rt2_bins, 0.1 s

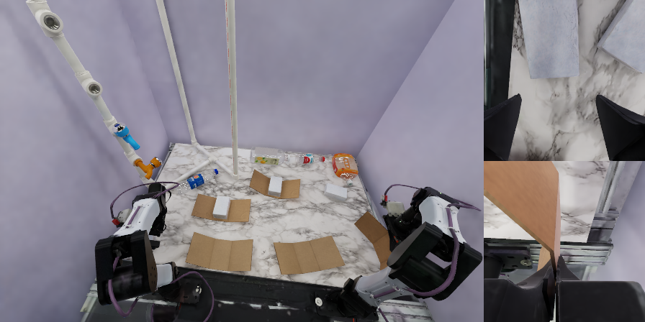R 171 -476 133, -1 1 -100, 4 -100 -1, 3. L 164 419 70, -13 50 -86, 98 17 -4, 86. Camera -130 58 851, 68 4 -73, 7 -100 2

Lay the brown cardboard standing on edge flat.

0 128 128 128 128 128 128 255 126 131 128 130 128 131 8
